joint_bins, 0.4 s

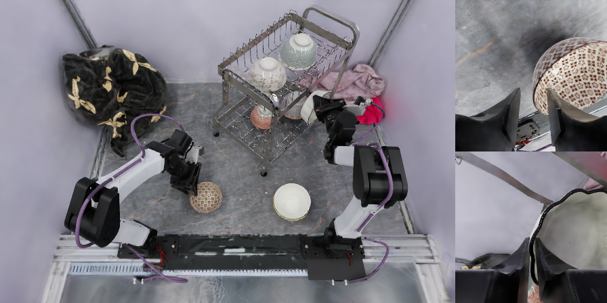R joints -4 100 42 59 -3 60, 490 -292 187, 100 1 2, 2 -50 -87, 6. L joints -25 81 49 -49 14 -8, 182 168 62, 3 -31 -95, -31 -91 28, 31. Camera -170 9 954, 50 3 -87, 1 -100 -3

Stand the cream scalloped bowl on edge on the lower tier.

134 128 142 100 133 115 0 128 128 128 128 128 128 93
